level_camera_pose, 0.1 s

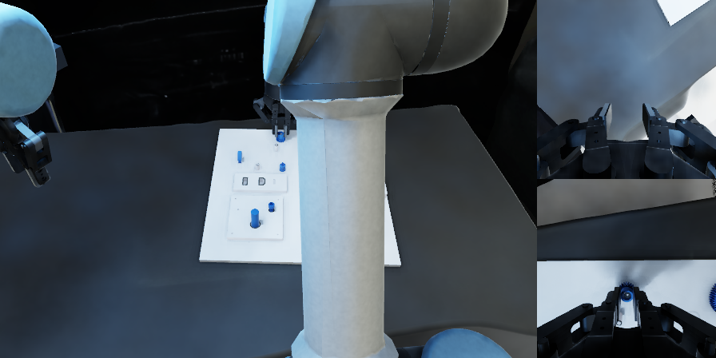R 32 680 797, 0 100 -1, 100 0 -3, 14. L -317 412 406, -2 100 0, 82 2 -57, 36. Camera 723, 0 73 68, 100 0 0
R508670449500600499600500497014 L421603351498600500582502443036

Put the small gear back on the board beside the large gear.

R508665449500600500600500497000
